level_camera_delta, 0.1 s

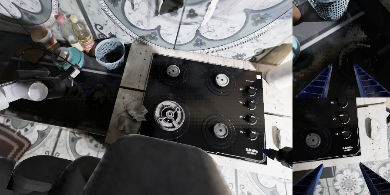R 440 523 -26, 8 96 25, 96 0 -29, 86. L -325 720 307, 40 81 44, 75 0 -67, 50. Camera 800, 0 95 32, 100 0 0

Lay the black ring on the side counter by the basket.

R500500500500500500501 L497457495500500500501
